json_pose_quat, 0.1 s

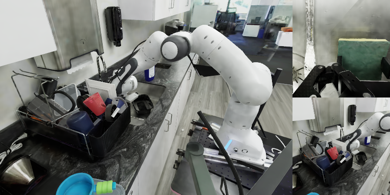R 668 7 37, -8 19 -98, -12 97 20, 65. Camera 94 670 741, 42 -74 -53, -87 -49 0
{"arm": {"position": [0.668, 0.007, 0.037], "rotation": [0.036, 0.066, -0.992, -0.099], "gripper": 0.065}}

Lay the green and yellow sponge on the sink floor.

{"arm": {"position": [0.671, 0.011, 0.030], "rotation": [0.035, 0.058, -0.991, -0.111], "gripper": 0.026}}
